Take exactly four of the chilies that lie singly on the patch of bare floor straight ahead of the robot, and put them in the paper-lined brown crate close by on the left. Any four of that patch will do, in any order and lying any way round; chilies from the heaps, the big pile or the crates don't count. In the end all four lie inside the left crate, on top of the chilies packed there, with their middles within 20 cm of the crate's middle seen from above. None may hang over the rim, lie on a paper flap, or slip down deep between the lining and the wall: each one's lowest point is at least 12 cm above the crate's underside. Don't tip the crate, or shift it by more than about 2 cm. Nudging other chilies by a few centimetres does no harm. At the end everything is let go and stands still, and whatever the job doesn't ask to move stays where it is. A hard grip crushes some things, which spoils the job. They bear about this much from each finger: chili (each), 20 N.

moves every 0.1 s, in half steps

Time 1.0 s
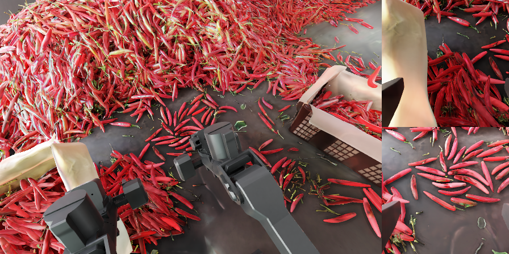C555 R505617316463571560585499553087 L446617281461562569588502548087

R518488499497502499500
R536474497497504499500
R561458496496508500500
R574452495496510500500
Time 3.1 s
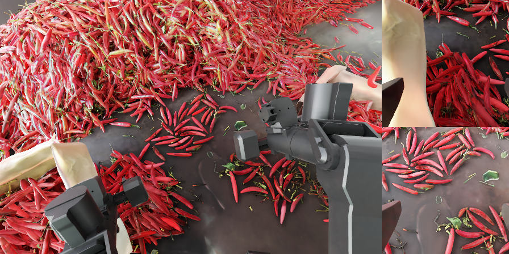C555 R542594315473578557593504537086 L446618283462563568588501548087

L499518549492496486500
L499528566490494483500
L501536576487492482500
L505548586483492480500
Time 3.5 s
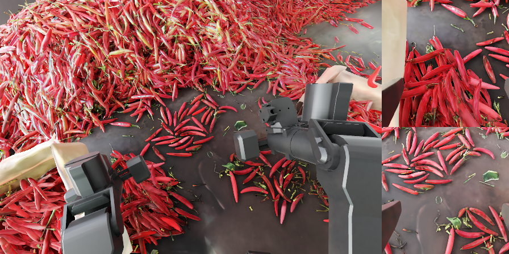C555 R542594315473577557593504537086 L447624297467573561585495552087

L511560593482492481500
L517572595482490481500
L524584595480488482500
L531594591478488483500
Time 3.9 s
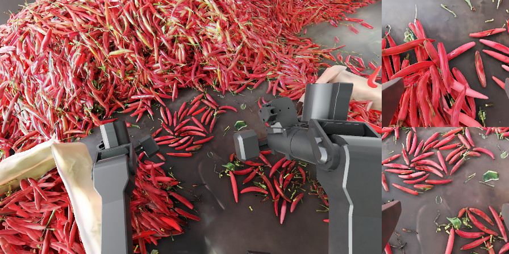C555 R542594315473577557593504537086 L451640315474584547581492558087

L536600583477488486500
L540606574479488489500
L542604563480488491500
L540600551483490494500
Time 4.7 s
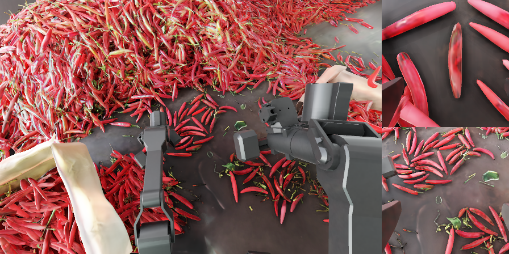C555 R542594315473577557593504537086 L466675334478595523573500569087

L505514504
hold
hold
hold
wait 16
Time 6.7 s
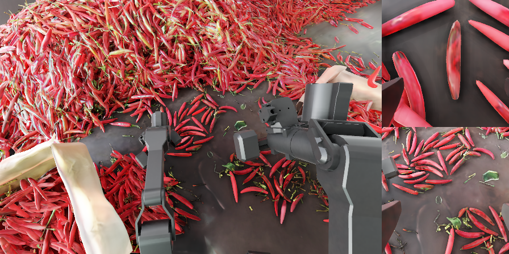C555 R542594315473577557593504537086 L466676334478595523572500569087

L498504501500500500460
L498508504500500500460
L496510505500500500461
L497512507500502500483
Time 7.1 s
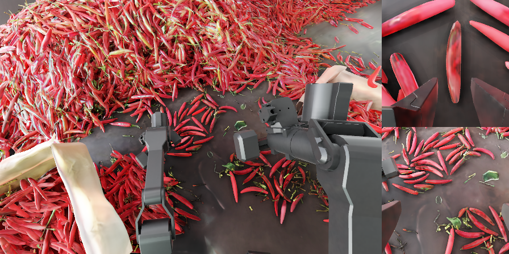C555 R542594315473577557593504537086 L466678335478595523572500569031

L493512509
L496516509
L497510507
L498510504
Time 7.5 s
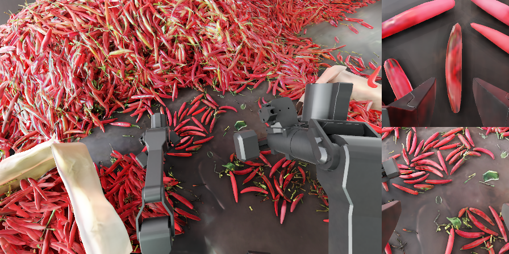C555 R542594315473577557593504537086 L465681336478595523572500569031

L496510505
L498514504
L498512504
L496508505
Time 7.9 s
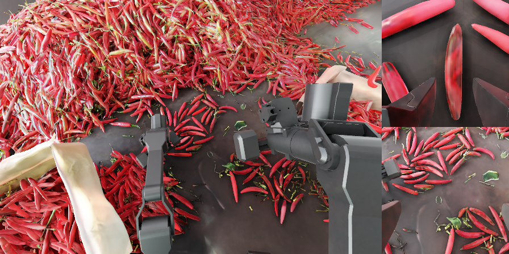C555 R542594315473577557593504537086 L464683337478595523572500569031

L498508504
L498508504
L498508504
L498510501
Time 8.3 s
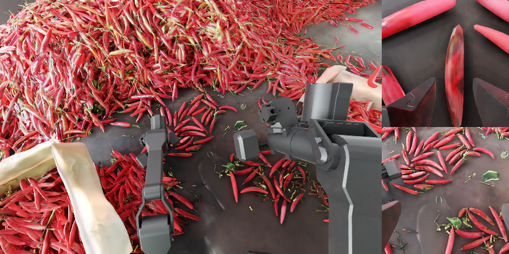C555 R542594315473577557593504537086 L464685337478595523572500569031

L499508503
L498508504
L499510503
L499504503
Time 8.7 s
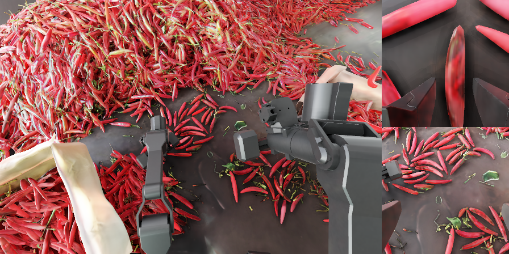C555 R542594315473577557593504537086 L463687338478595523572500569031

L498504501
L498506501
L499508503
L499510503
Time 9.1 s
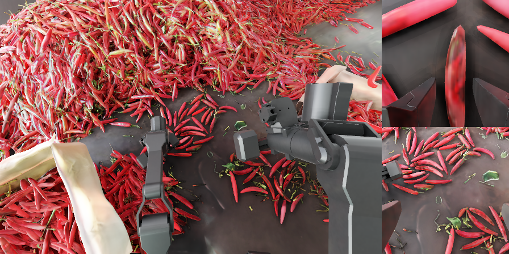C555 R542594315473577557593504537086 L463688338478595523572500569031

L498508504
L498504501
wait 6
L497504499
hold
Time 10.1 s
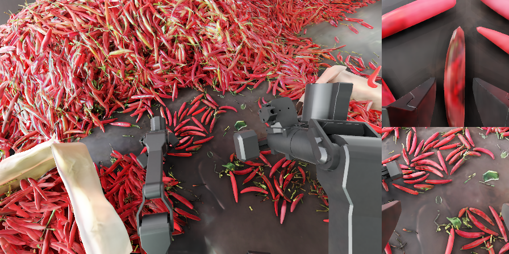C555 R542594315473577557593504537086 L463688338478595524572500569032

L500500500
L500492500
L500494500
L500494500
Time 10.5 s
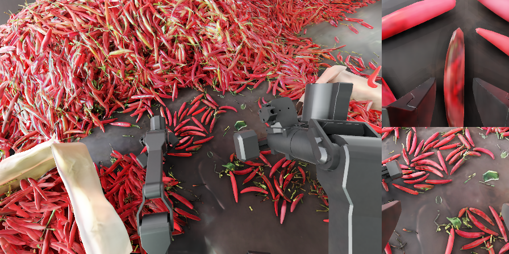C555 R542594315473577557593504537086 L463688338478595523572500569032

L497500499498500501478
L500498500500500500478
L500498500500500500490
hold
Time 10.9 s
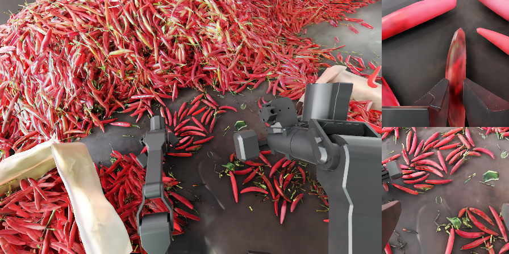C555 R542594315473577557593504537086 L463688338478595523572500569010

hold
hold
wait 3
L500482500503500501500
L500466500507500500500
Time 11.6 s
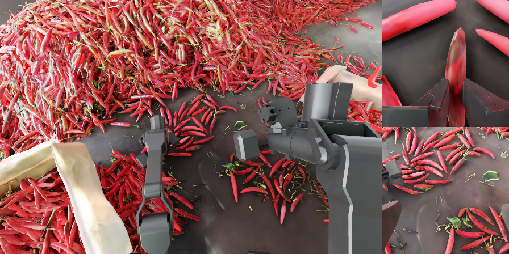C555 R542594315473577557593504537086 L463686338478594524572500569010

L497430499513498502500
L497406495515498502500
L488390484520488502500
L481390472521480499500
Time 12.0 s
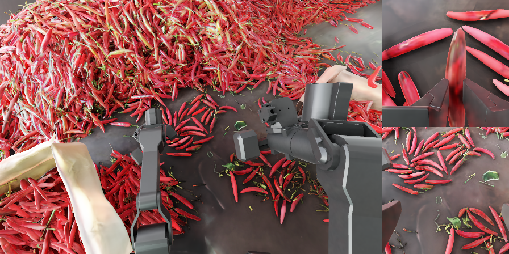C555 R542594315473577557593504537086 L461667337475591533569493572010

L472396456521472497500
L467404448520468495500
L458414437519464493500
L456418433519464493500
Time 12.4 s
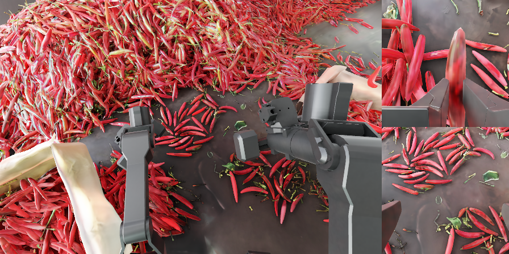C555 R542594315473577557593504537086 L454647327469587540551480584010

L454426427519464493500
L452430424518464494500
L451434422518464494500
L450434420519464496500
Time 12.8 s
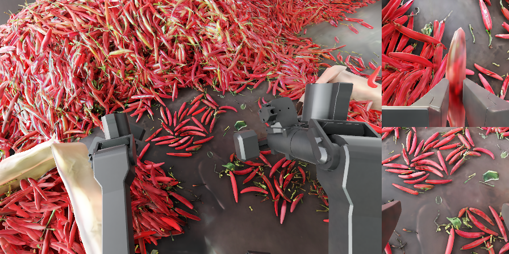C555 R542594315473577557593504537086 L444633312462583542528467590010

L450436420519464496500
L447440420518464494500
L449438419516464495500
L448438417517462497500
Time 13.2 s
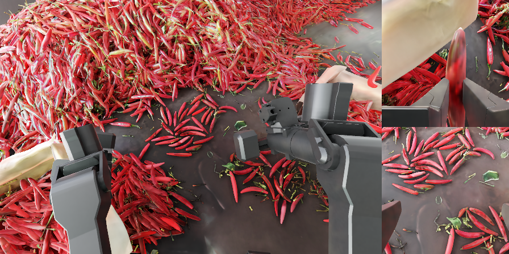C555 R542594315473577557593504537086 L433620296454579541504456590010

L449436414518462499500
L446436413516462500500
L446438413514464501500
L446438413514466501500
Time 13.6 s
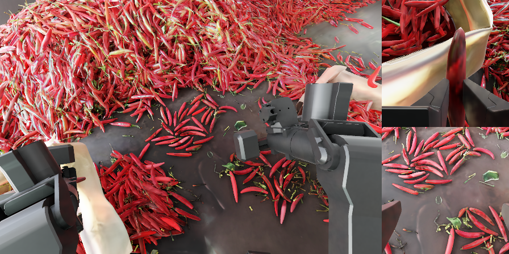C555 R542594315473577557593504537086 L421607279444574536481446582010

L447438415514466503500
L448438412512466504500
L456446426509472504500
L462456436507478503500
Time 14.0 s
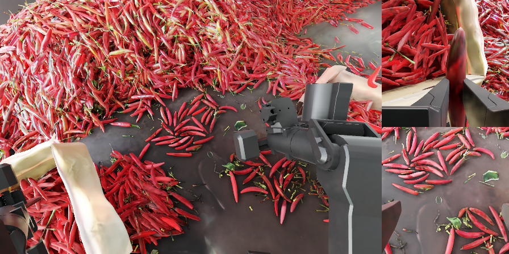C555 R542594315473577557593504537086 L411595263435570529466440572010

L480476470504488502500
L492494491
hold
hold
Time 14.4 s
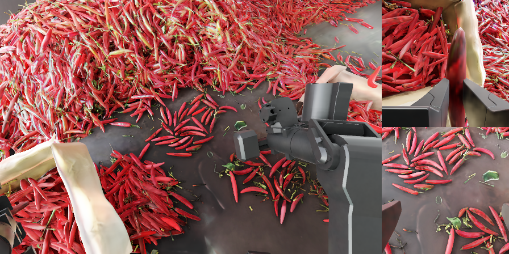C555 R542594315473577557593504537086 L409593260433570527464439570010

hold
hold
L484536493494492490500
L449628472480470466500
L425728433461446439500
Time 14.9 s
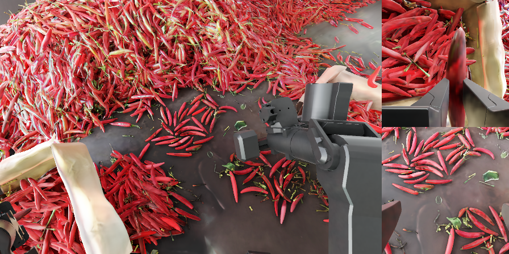C555 R542594315473577557593504537086 L403610256442581512447452569010

L438774395451432426500
L472746379455434432500
L500658407468454454500
L505566457486480480500
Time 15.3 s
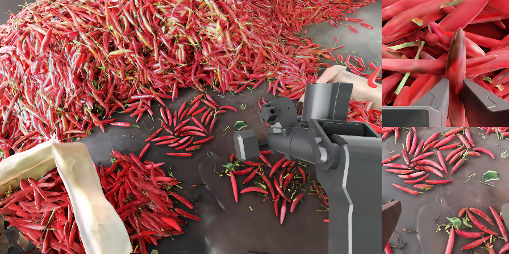C555 R542594315473577557593504537086 L399651235481594472413497549010

L501510495
hold
hold
hold
hold
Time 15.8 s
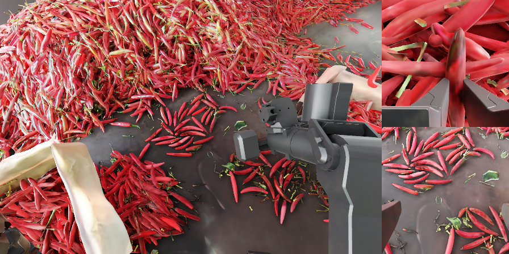C555 R542594315473577557593504537086 L399652235482594471412498548010

L500502500500500500520
L503498501500500500520
L500500500500500500510
L500500500
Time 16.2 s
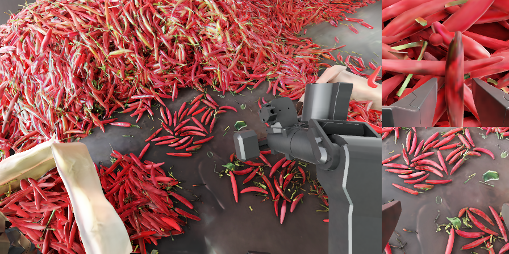C555 R542594315473577557593504537086 L399652235481594471413498549029

L501480502503500505500
L499462503507500512500
L504436507515502517500
L508420509519504521500
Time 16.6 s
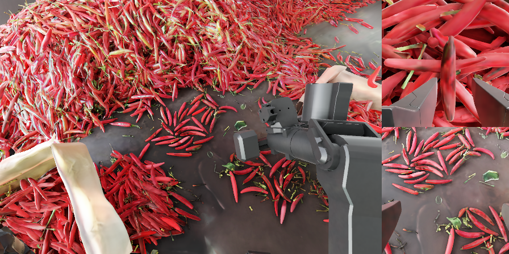C555 R542594315473577557593504537086 L399642236473594478413487548029

L520410525524510521500
L532412539524516521500
L545420552522524517500
L553428562519528517500
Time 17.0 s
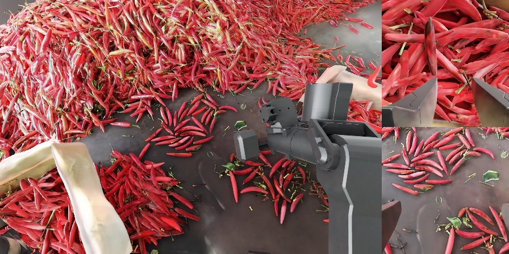C555 R542594315473578557593504537086 L406625245459591497423467555029

L557436568518530515500
L559442567516530511500
L560442569516532511500
L562444568514530512500
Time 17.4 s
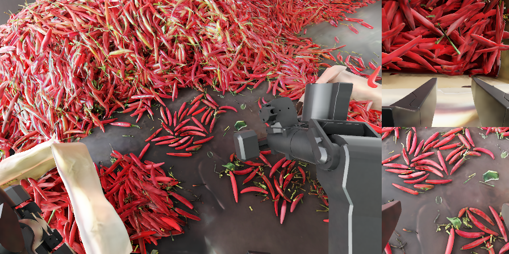C555 R542594315473578557593504537086 L417613259453587517440454565029

L553452557513524511500
L542460547511520507500
L521478523505510504500
L507492508
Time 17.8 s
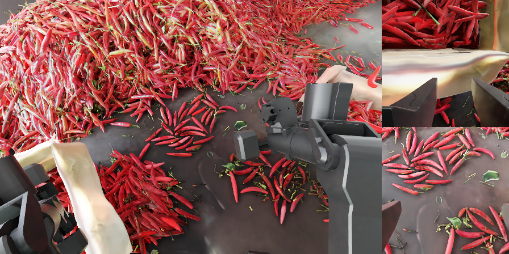C555 R542594315473578557593504537086 L425606267452583528450448569029

hold
hold
hold
L501508513499504498500
L506524550498512497500
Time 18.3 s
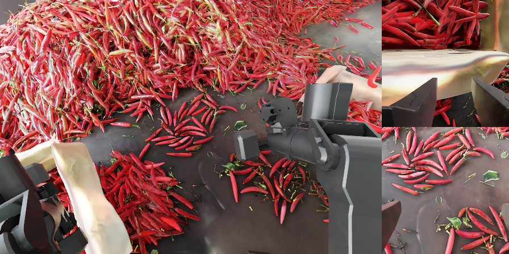C555 R542594315473578557593504537086 L425608269453584528450449570029

L522550599494522494500
L540576641490532492500
L566602670487540489500
L598626684482546490500
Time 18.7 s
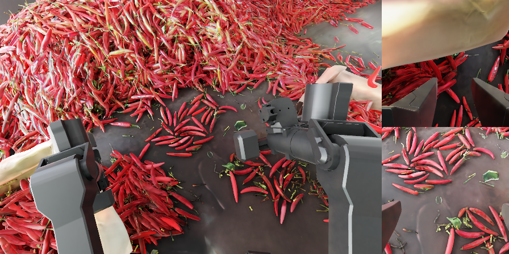C555 R542594315473578557593504537086 L435625298465588531466457584029

L631646680480548491500
L658658664481550492500
L673662637483548494500
L673656602484542496500
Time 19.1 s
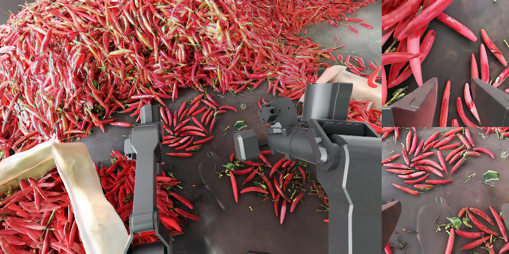C555 R542594315473578557593504537086 L468658328480594528495471595029

L657636567486536497500
L624606540489528497500
L575564520493516500500
L528526509497506499500
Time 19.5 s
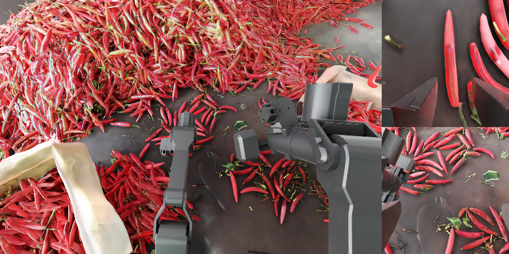C555 R542594315473578557593504537086 L490676335486596524510478597029

hold
hold
hold
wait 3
L499522505
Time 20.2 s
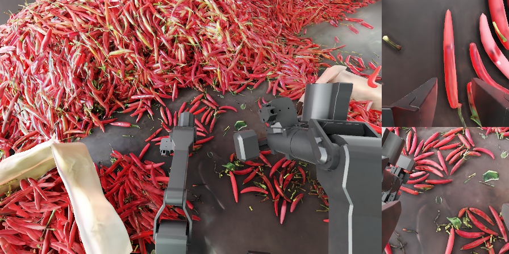C555 R542594315473577557593504537086 L490677335486596524510477597029

L495564515
L492578519
L493548509
L499510503
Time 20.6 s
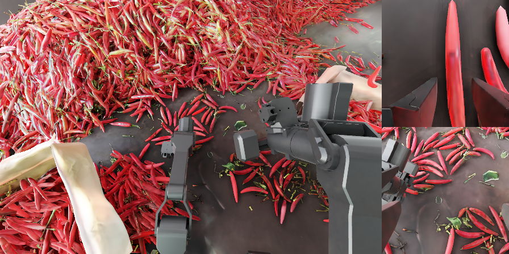C555 R542594315473577557593504537086 L489688338485596524511477597029

L496494505
L495498503
hold
hold
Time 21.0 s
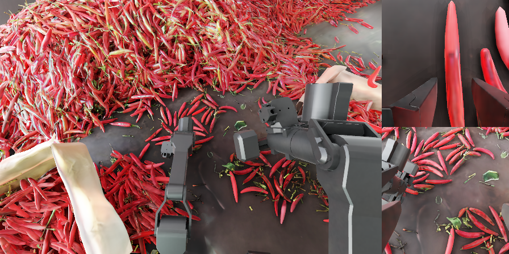C555 R542594315473577557593504537086 L489687338486596524510477597029

hold
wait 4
L500500500500500500479
L500502500500500500479
L500500500500500500492
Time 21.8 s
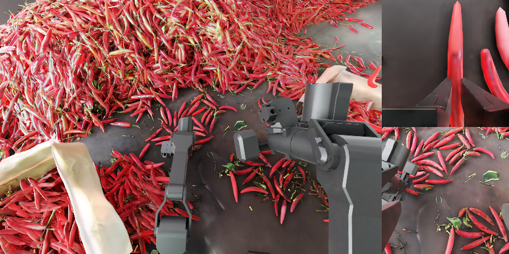C555 R542594315473577557593504537086 L489688338486596524510477597006

hold
L500478500504500500500
L500456500510500501500
L497424495516502500500
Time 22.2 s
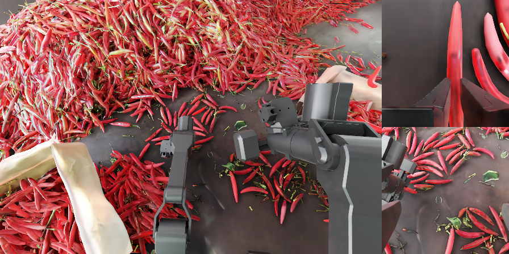C555 R542594315473577557593504537086 L489681338486595528510473596007

L489406493521502499500
L477400481519514505500
L469402472518524510500
L461416463513532518500
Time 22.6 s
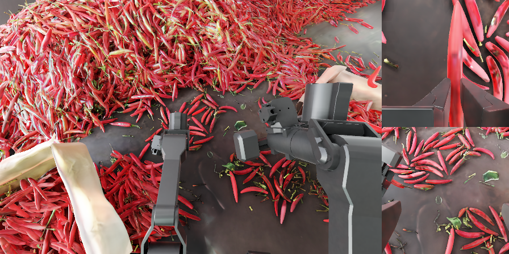C555 R542594315473577557593504537086 L484662334486590542523462590007

L459428462510532520500
L458436460507532524500
L457442458504532523500
L456448457504532526500
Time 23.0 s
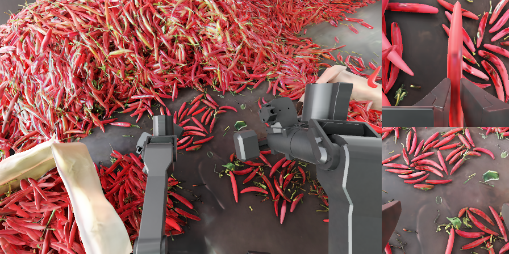C555 R542594315473577557593504537086 L475649326483585549548463580007

L456450457504530526500
L456450457502528527500
L453450456502528527500
L453452456500528528500
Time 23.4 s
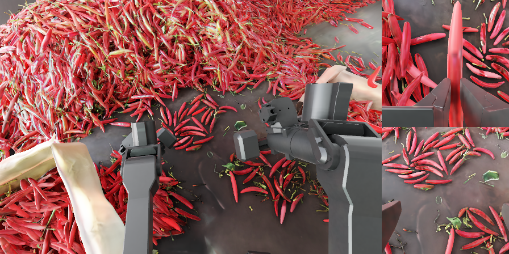C555 R542594315473577557593504537086 L465639317478581555569473567007

L452454454500526531500
L453454453500526531500
L451456453498524532500
L449456454496522533500
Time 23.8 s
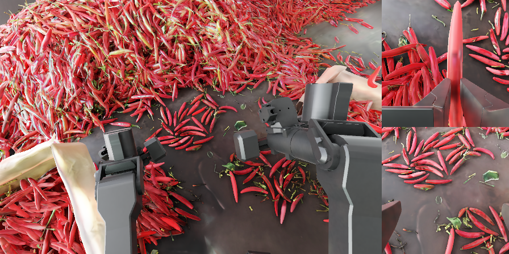C555 R542594315473577557593504537086 L455629308472576559584490554007

L451456453496522533500
L450454451494522534500
L447452450494520534500
L448452447493518535500
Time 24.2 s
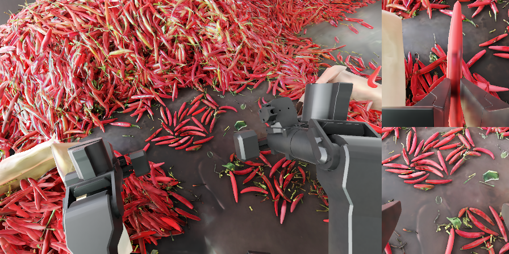C555 R542594315473577557593504537086 L444620298464570561591512541007

L445450447491516536500
L442450446489514537500
L440448443489512537500
L436446440489508537500
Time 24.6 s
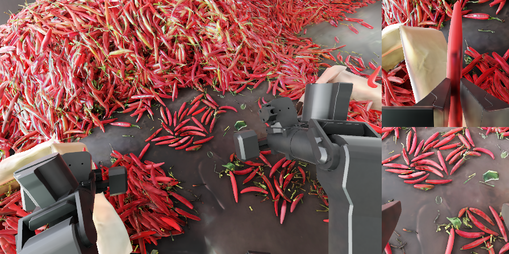C555 R542594315473577557593504537086 L431609287452564560588537530007

L434442437488506538500
L431440434487502536500
L430440433486500534500
L428438431488496530500
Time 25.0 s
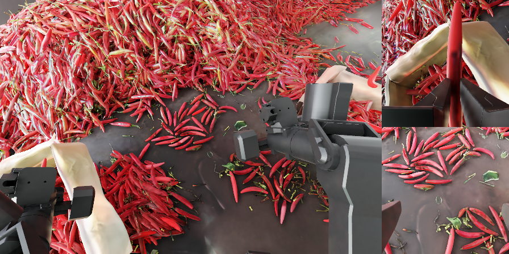C555 R542594315473577557593504537086 L416597274438556556576559525007

L427438432489492528500
L428440434491486524500
L430442433493484520500
L439450441499484514500
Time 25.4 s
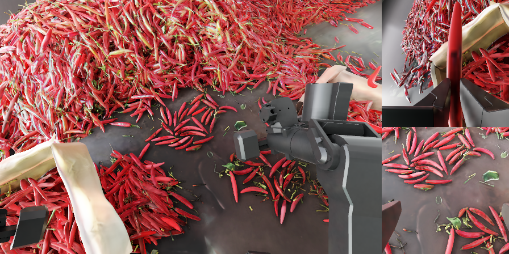C555 R542594315473577557593504537086 L401585260425548546563572528007

L447456450502484511500
L472476477500492504500
L491492493
hold
